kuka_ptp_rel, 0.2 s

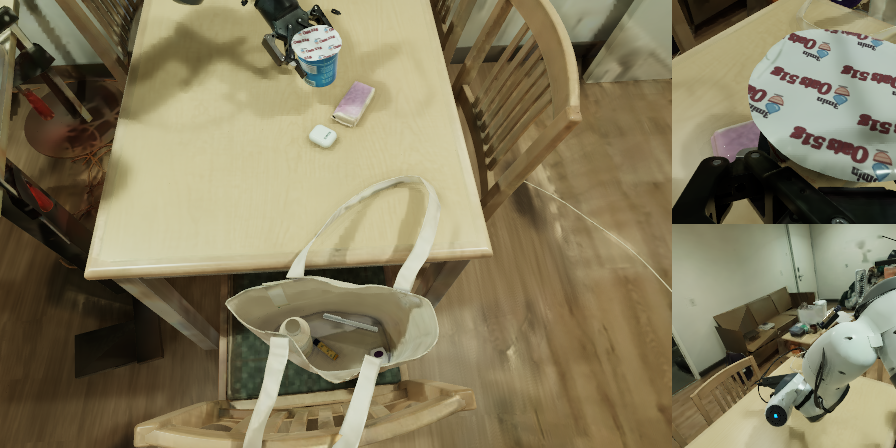R joints 41 71 -38 -88 -46 147 -49, 722 -30 109, 40 -75 -53, -89 -46 0, 76. Camera 560 -702 740, 13 44 -89, 96 -27 1

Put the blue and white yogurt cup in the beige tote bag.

PTP_REL {A1 0.01, A2 -0.61, A3 0.05, A4 -0.40, A5 -0.13, A6 -0.09, A7 -0.19}
GRIP(35.9)
